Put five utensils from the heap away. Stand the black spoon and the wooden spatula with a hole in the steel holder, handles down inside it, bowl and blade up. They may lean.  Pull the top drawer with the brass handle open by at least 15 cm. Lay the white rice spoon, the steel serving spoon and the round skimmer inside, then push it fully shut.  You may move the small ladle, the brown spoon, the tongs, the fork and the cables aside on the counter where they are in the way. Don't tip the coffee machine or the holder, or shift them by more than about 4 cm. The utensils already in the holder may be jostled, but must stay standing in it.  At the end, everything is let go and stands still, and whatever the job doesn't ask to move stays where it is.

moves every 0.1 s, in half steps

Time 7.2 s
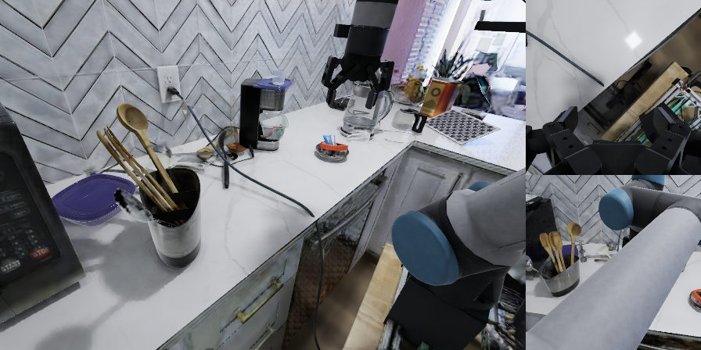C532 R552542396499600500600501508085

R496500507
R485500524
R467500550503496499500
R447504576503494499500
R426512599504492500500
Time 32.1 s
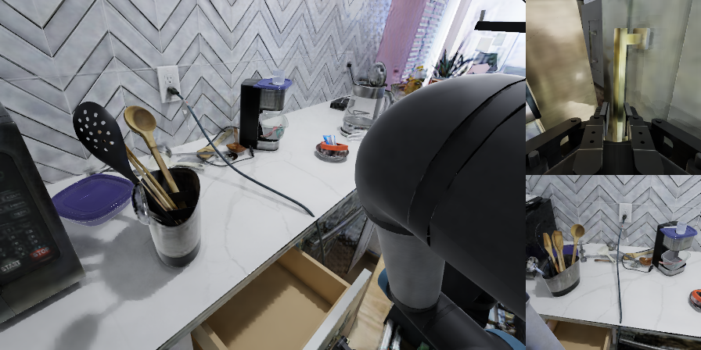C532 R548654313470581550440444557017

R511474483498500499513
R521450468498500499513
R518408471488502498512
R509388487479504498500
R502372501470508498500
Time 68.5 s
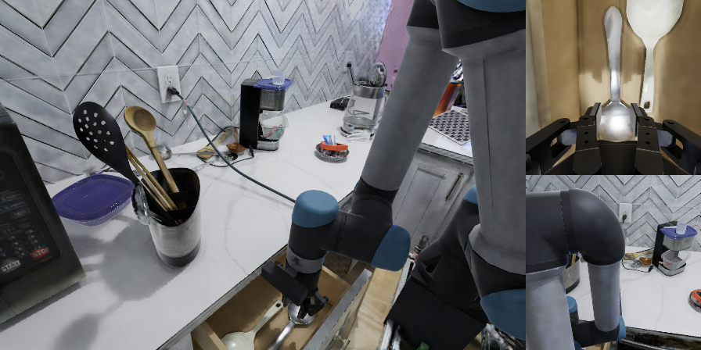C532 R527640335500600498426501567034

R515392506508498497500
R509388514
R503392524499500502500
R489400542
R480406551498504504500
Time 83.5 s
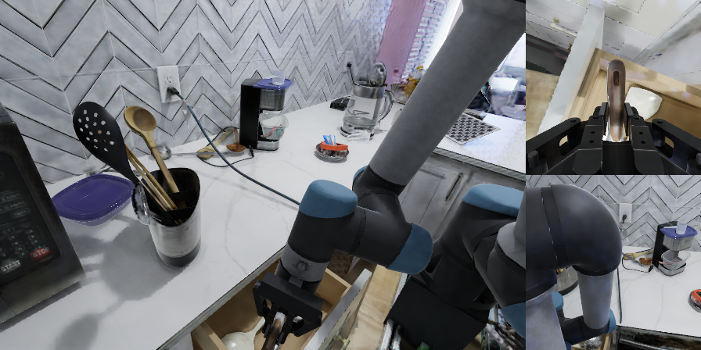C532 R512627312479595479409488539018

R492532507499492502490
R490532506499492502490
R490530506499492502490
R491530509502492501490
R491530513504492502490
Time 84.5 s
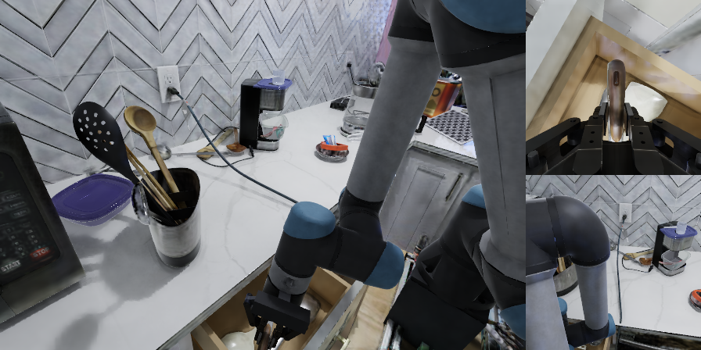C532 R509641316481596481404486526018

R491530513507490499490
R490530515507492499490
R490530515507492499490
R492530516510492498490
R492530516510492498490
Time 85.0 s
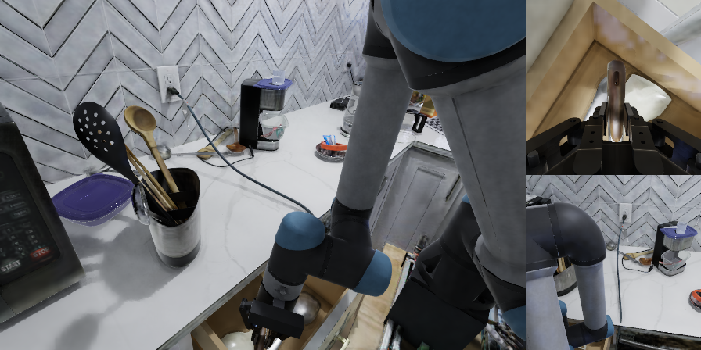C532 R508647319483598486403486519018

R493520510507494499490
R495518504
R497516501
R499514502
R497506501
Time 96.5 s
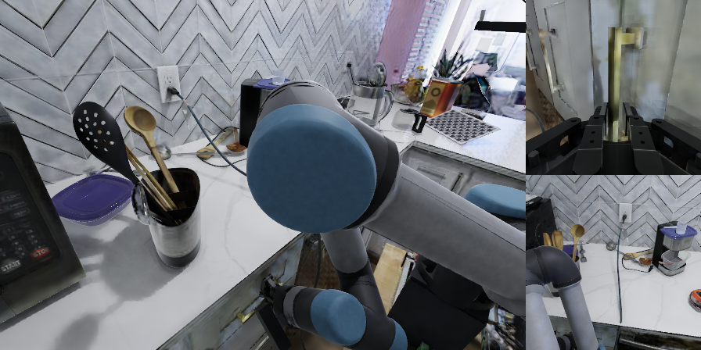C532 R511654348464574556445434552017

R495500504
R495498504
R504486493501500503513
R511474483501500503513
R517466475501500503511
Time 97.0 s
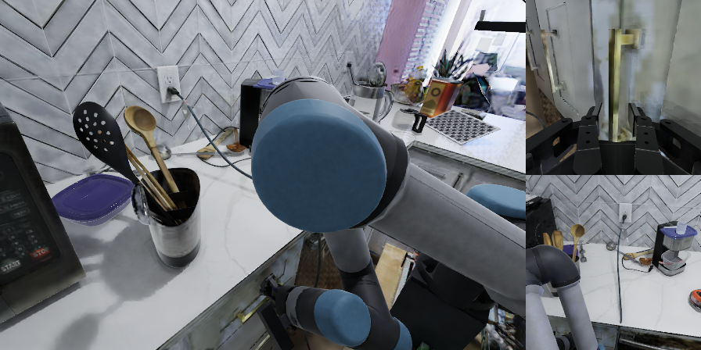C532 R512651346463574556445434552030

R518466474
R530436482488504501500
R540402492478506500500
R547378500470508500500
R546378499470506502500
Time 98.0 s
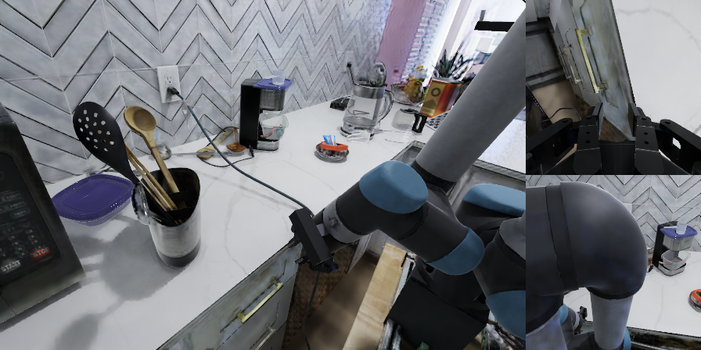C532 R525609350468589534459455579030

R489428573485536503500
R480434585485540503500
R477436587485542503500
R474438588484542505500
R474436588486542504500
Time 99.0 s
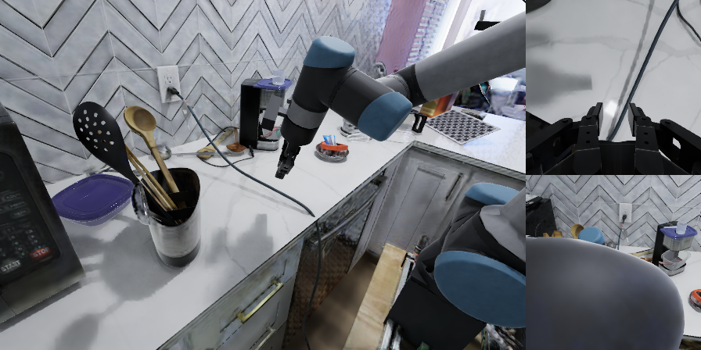C532 R515579389483595527521476595030

R476438589485542503500
R477438587485540503500
R477440587485542503500
R485464555490526502500
R492488523496512500500
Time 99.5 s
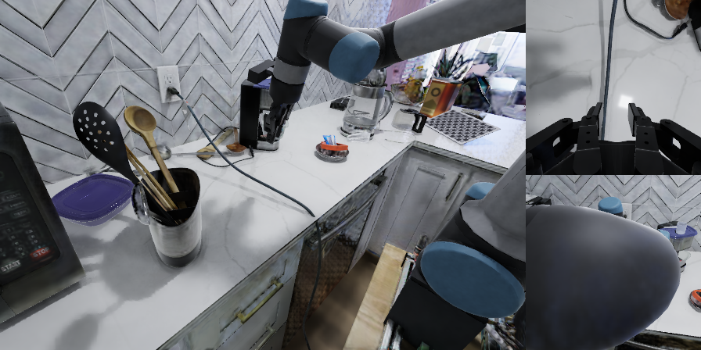C532 R510567406488597522547486587030

R500504500
R500504500
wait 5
R496500503
R488498519500508500500
R475496539502516501500
R461494561504526502500
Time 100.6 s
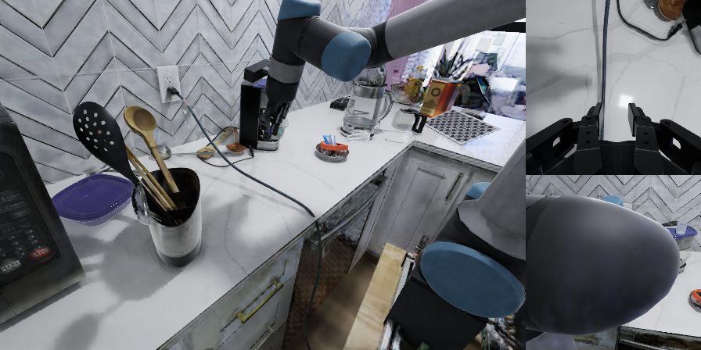C532 R507567411489597523553486584030

R447496579504534502500
R436500595505540503500
R426506610504546505500
R420514618506550505500
R414524624508554506500
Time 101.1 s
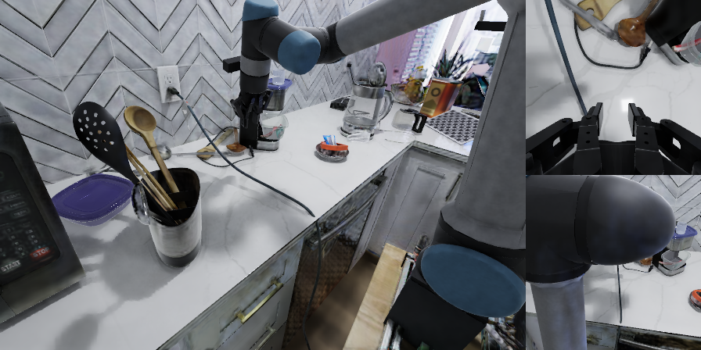C532 R491568435495595529579485560030

R413536628510556507500
R412546630511558508500
R413556626512558511500
R418566617512556511500
R423574609514554512500
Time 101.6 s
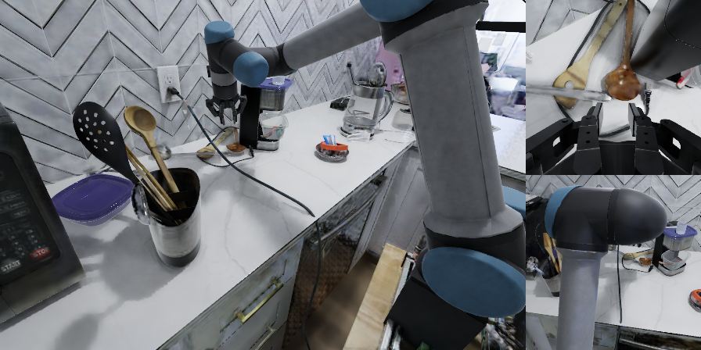C532 R472580464504592538598489517030

R427578600514552512500
R437578586514548512500
R447574576512542511500
R457568561511536510500
R466558548509528509500
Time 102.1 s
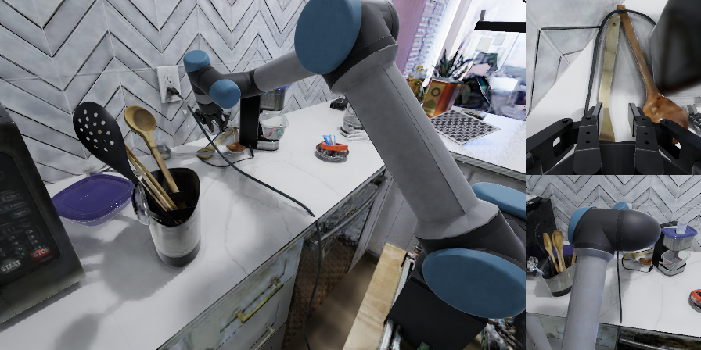C532 R459596482510589545598498482030

R475546534508520506500
R484530521505512503500
R492514507502506501500
R496504500
hold
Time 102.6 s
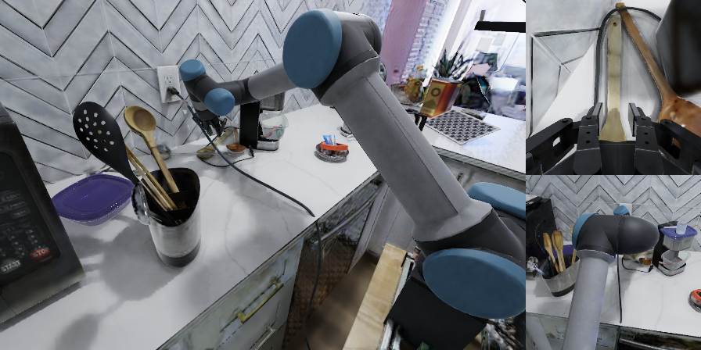C532 R457601486512588547597501474030

hold
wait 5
R502512505
R501522512500498500500
R502528517
R502528517500496500500
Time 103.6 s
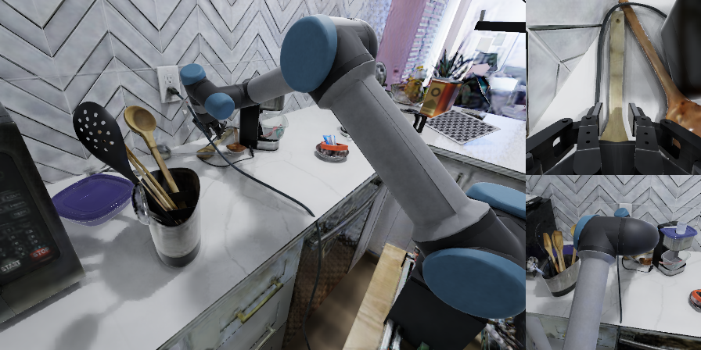C532 R456605487511588547597501475030

R504528518
R505528521
R507528522
R505520516
R505514512
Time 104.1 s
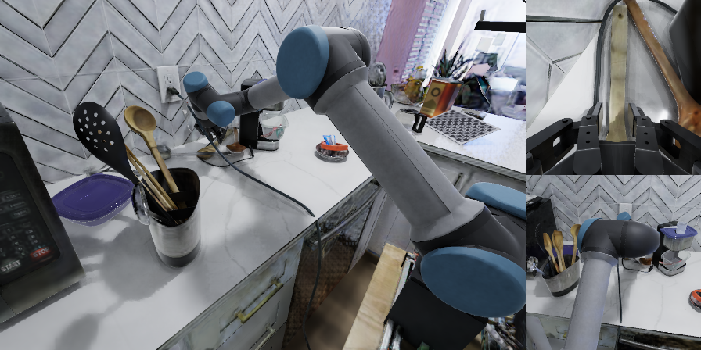C532 R457611490511588547597500476030

R504510509
R504508509
R503504506
R504500505500500500470
R504500505500500500470
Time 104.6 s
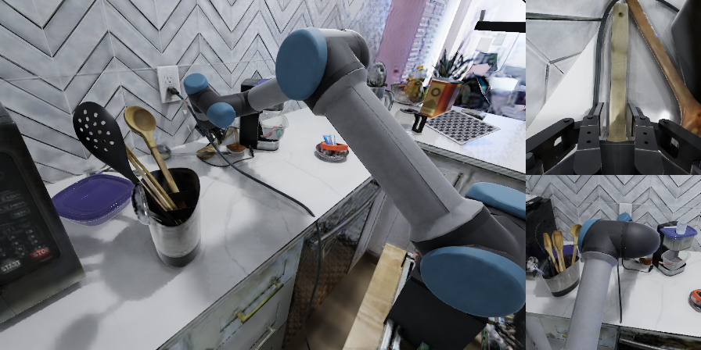C532 R457612491511588547597500476023

R504500505500500500473
R504500505500500500482
R503500504500500500482
R502500501500500500482
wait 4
R498496487500502500490
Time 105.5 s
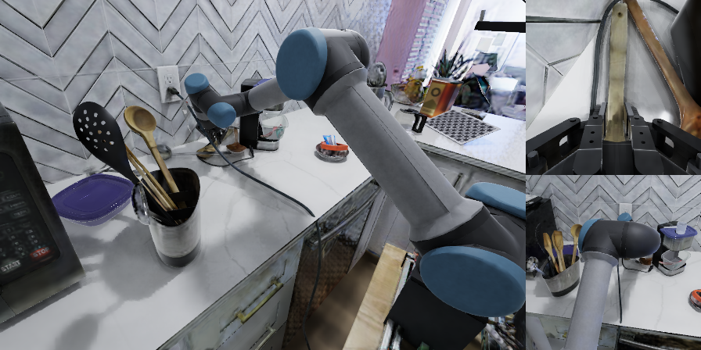C532 R457612491511588547597501476018

R496492478500504500490
R493490469499506497490
R495470484509508496490
R497452496519508494490
R508436531531512492490
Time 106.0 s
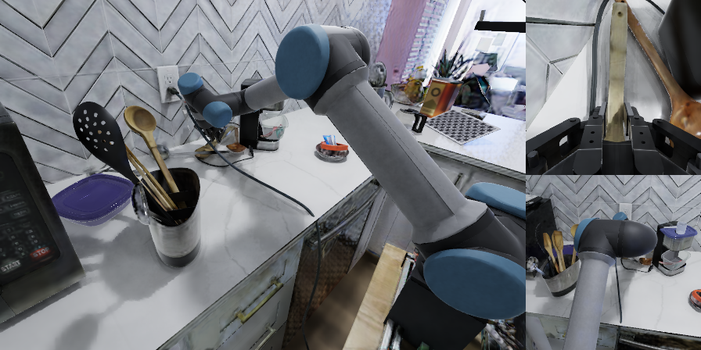C532 R458608489517584552596499470018

R518434557535516489490
R523432568533520488490
R523432564528522490490
R517424545516524495490
R514416530504528500490
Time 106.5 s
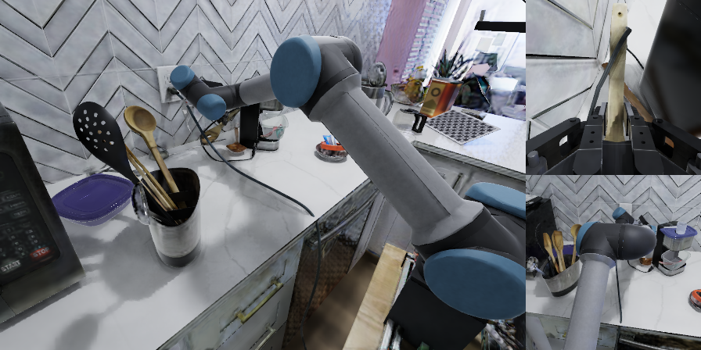C532 R463592502533570563589499455018

R504416505488524510490
R499418493480520517490
R494430486472510524490
R493432487471506525490
R491438486472502528490
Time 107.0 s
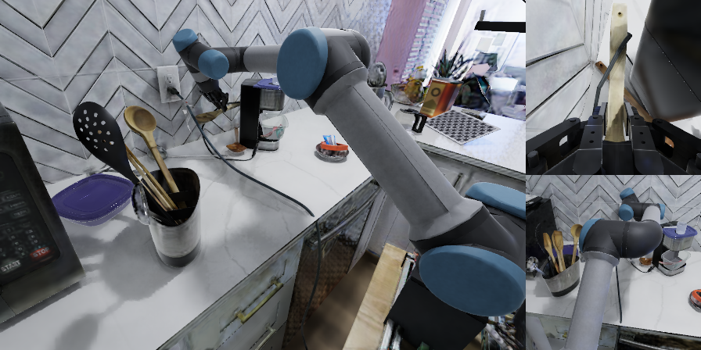C532 R462579500528585544583501445018

R491438486472502528490
R491442486472500528490
R490440488471498530490
R490442485473496531490
R490442485473496531490
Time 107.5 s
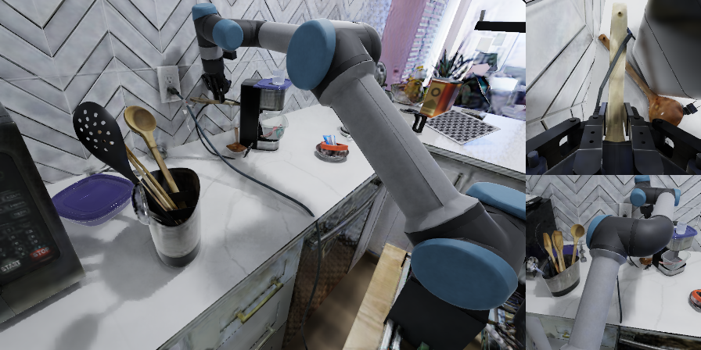C532 R460570496507598521583506445018

R491442482471498530490
R491442482471498530490
R493442478471500530490
R495444475472500528490
R498440470473504526490
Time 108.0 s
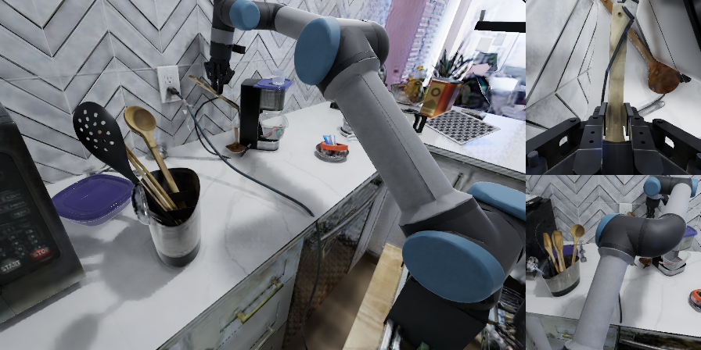C532 R459560491485599496581510443018

R498438465473504526490
R502434458473508526490
R503434452472510524490
R510428438471516521490
R513426428470520518490
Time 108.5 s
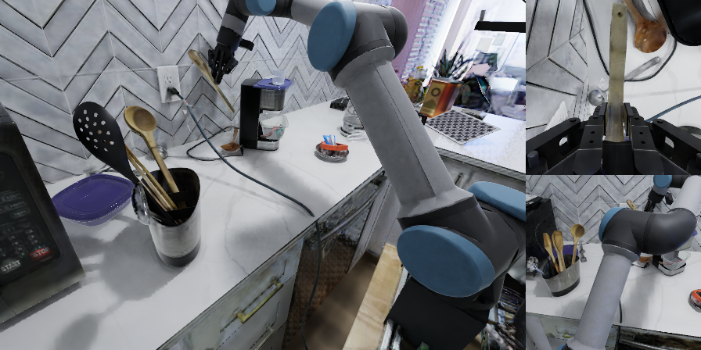C532 R459548480466591476574510434018

R518422419469524516490
R519422417468526513490
R520422415468526513490
R520424415470526514490
R512448447481516510490
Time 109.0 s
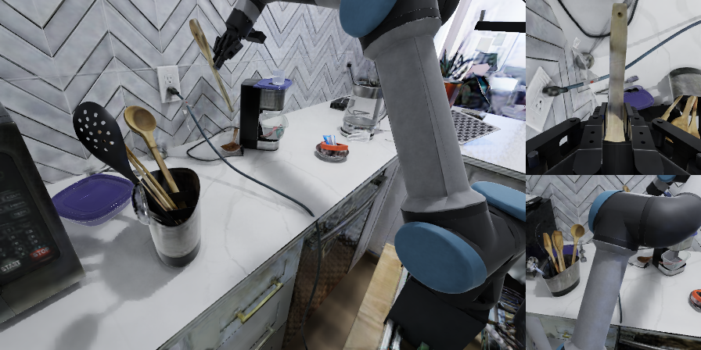C532 R463533462450578463559499419018

R506474476493506505490
R501492498
R501494498
R501492498
R501492498
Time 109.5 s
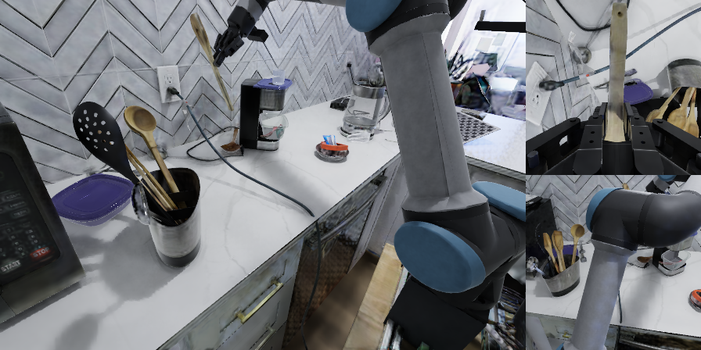C532 R464531461449577462558498419018

R501494498
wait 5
R494500495
R481500476500502504490
R462500448498504508490
R444498417497506514490
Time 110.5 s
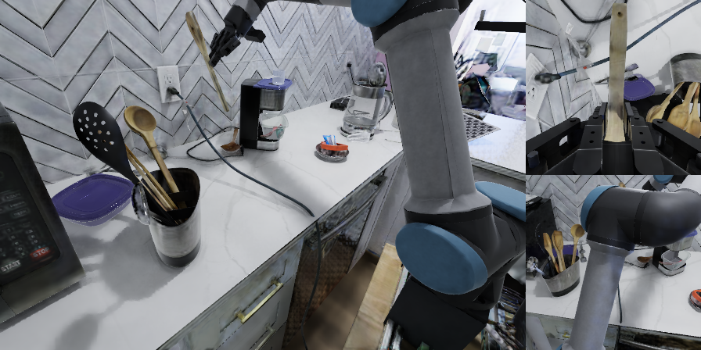C532 R460530455446575463557500418018

R432498388493506517490
R431498360492504520490
R437498336490502524490
R451500318487502525490
R466500306485500524490
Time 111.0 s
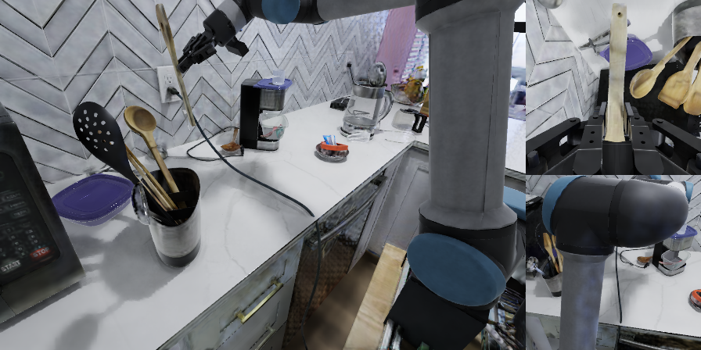C532 R446530421432561460554504416018

R484500302484496521490
R500500306484494521490
R512500321484494518490
R520502346485494515490
R520502380488494510490
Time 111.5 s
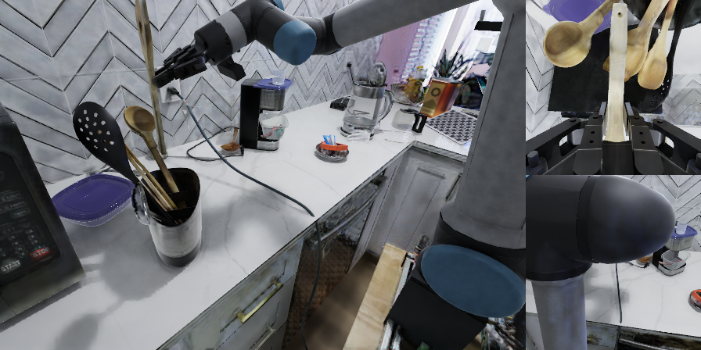C532 R447530381426546451556502417018

R516504422492496507490
R507504465
R502504488
R500502496
R500504496
R499504497
R499504497
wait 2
R501514498
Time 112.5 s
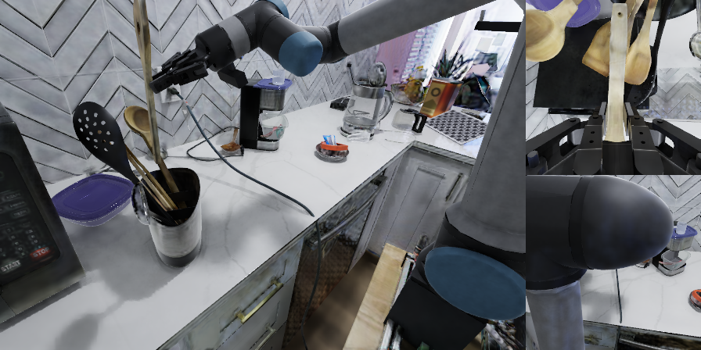C532 R449530374426543449557501418018

R501526498
R499536497
R498536499
R498536499
R500536500
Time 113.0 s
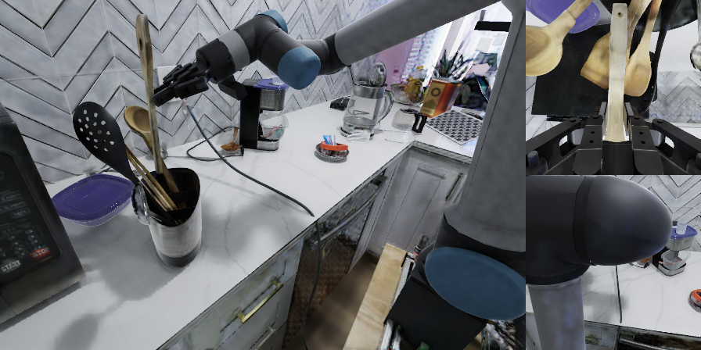C532 R449536374426543449557501418018

R500538500
R500526500
R498526499
R498528499
R499536497
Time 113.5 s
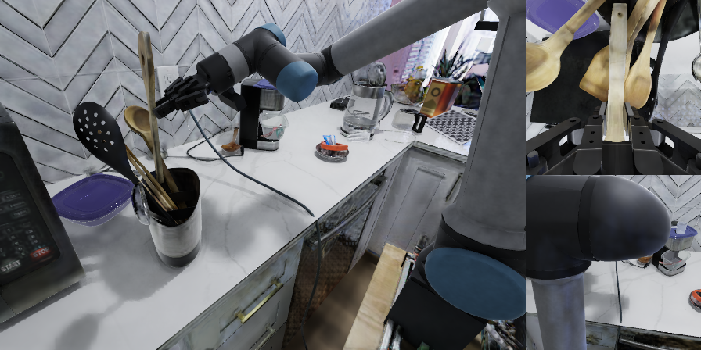C532 R449543374426542449557501418018

R501536498
R501538498
R500538500
R498538499
R500526500
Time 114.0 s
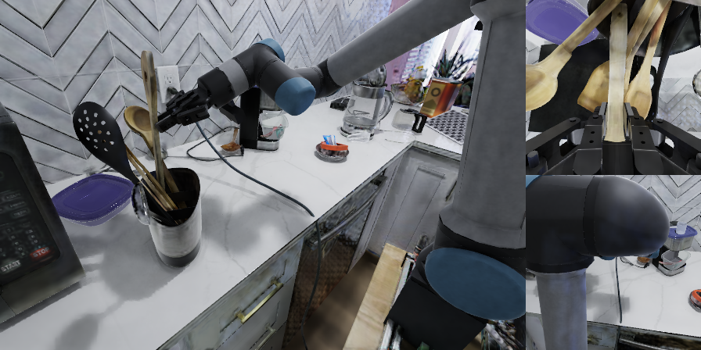C532 R449550373426542448557501418018

R500526500
R500528500
R500538500
R501538498
R501538498
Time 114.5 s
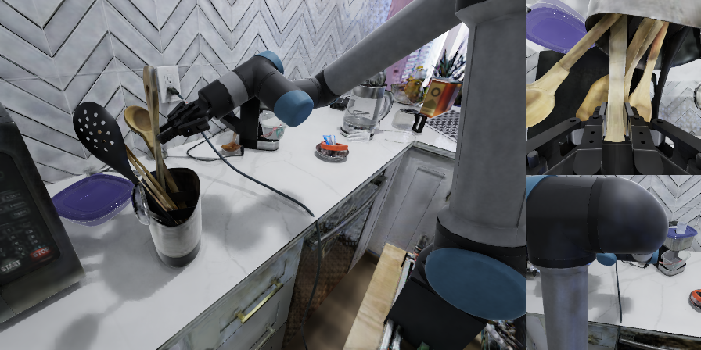C532 R449556373426542448557501418018

R498536499
R498538499
R500526500
R498526499502500496490
R496528498
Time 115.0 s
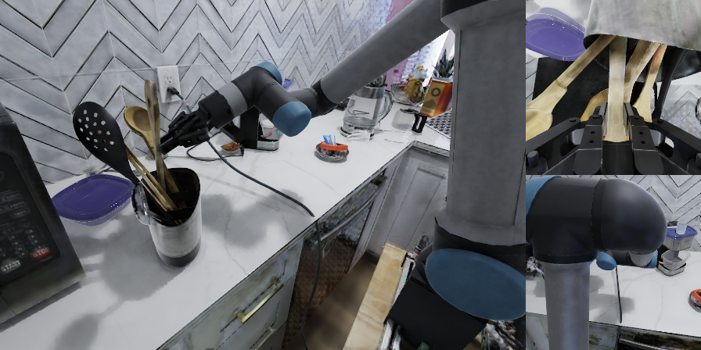C532 R448562373426543449557501418018

R493536496501500494490
R492536498
R492536498501500494490
R492536498501500494490
R496524500
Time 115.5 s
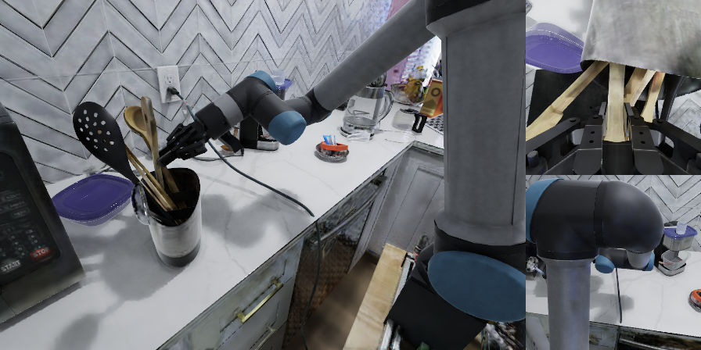C532 R447570372428547449558500418018

R495518502
R495514502501500498490
R495512502
R497506501
R499502502498500499520
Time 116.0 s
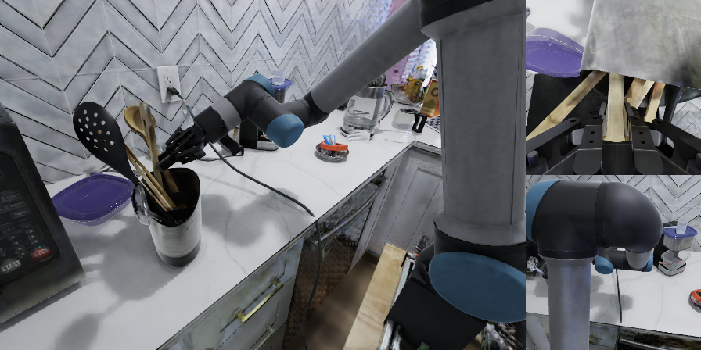C532 R446572372428547449558499418018

R499502502498500499520
R499502502500500500520
R498502504501500498510
hold
hold
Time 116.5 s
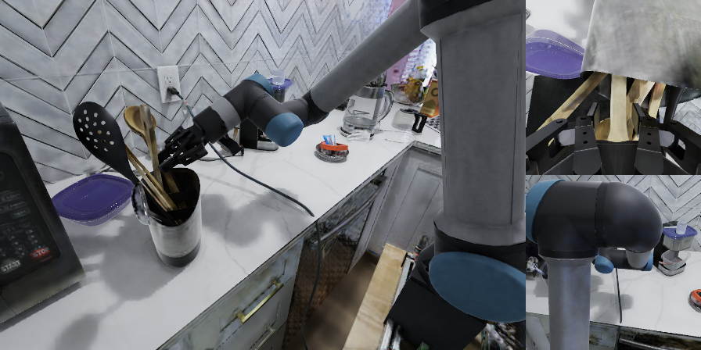C532 R446572372429548449558498418038

hold
hold
hold
hold
hold
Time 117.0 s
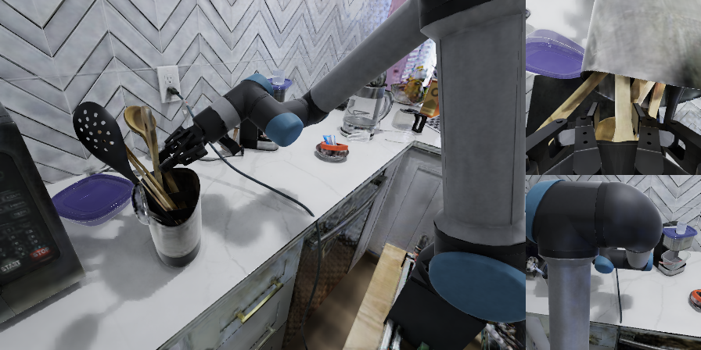C532 R446572372429548449558498418038

R528472519
R556446539
R576424553
R574422552
R574420552
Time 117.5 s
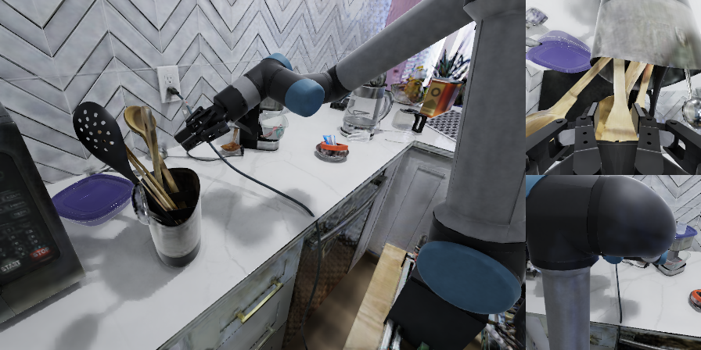C532 R459560381429548448558498419038

R574418552
R546446533
R519474515
R499494502
R501496503
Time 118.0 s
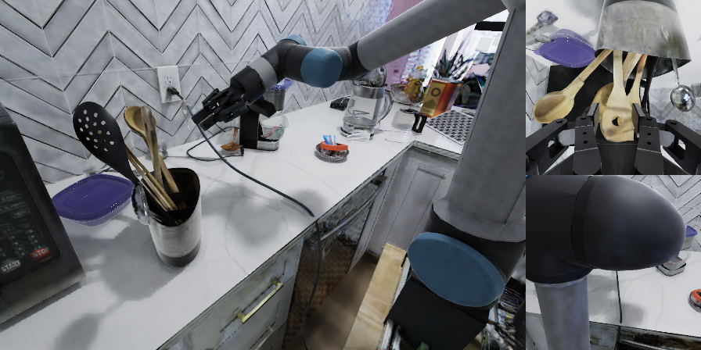C532 R466551386429548448558498419038

R502496501
hold
hold
hold
hold
hold
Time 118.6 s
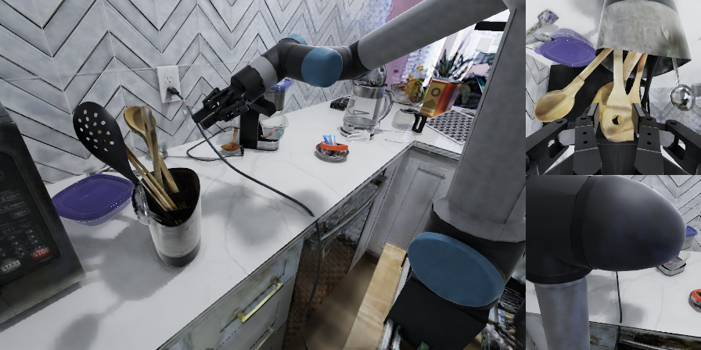C532 R467551386429548449558498418038

hold
hold
hold
hold
hold
